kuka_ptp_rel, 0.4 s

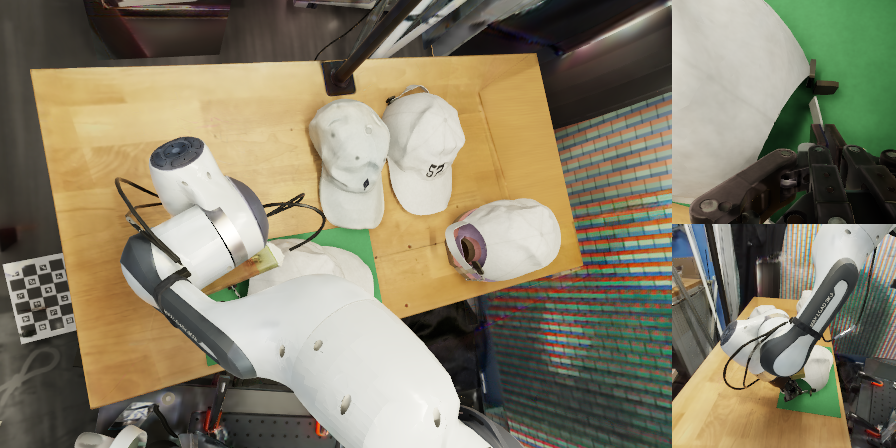R joints 6 31 22 -116 -22 110 12, 407 159 25, -41 -41 -82, -53 84 -15, 3. Camera 383 292 886, 19 -35 -92, 15 -91 38

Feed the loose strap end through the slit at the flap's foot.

PTP_REL {A1 0.04, A2 -0.02, A3 -0.05, A4 0.04, A5 0.00, A6 -0.03, A7 -0.02}
GRIP(0.0)
